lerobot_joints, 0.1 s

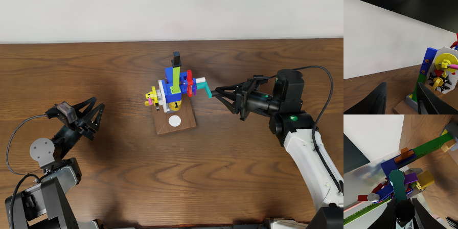R joints 1 85 60 -8 -54 83, 387 -105 258, 47 82 -33, -47 -9 -88, 16. L joints 23 92 26 80 62 -24, 367 245 244, 77 -63 11, -64 -75 19, 32. Camera 50 42 932, 38 -1 -93, -3 -100 0
{"right_j1.pos": 1.5, "right_j2.pos": 85.3, "right_j3.pos": 59.9, "right_j4.pos": -8.4, "right_j5.pos": -54.2, "right_j6.pos": 82.6, "right_grip.pos": 18, "left_j1.pos": 22.5, "left_j2.pos": 92.3, "left_j3.pos": 26.1, "left_j4.pos": 80.1, "left_j5.pos": 61.7, "left_j6.pos": -23.9, "left_grip.pos": 36}

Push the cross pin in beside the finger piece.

{"right_j1.pos": 1.4, "right_j2.pos": 86.4, "right_j3.pos": 59.9, "right_j4.pos": -8.6, "right_j5.pos": -54.4, "right_j6.pos": 81.8, "right_grip.pos": 0, "left_j1.pos": 22.5, "left_j2.pos": 92.3, "left_j3.pos": 26.1, "left_j4.pos": 80.1, "left_j5.pos": 61.7, "left_j6.pos": -23.9, "left_grip.pos": 36}
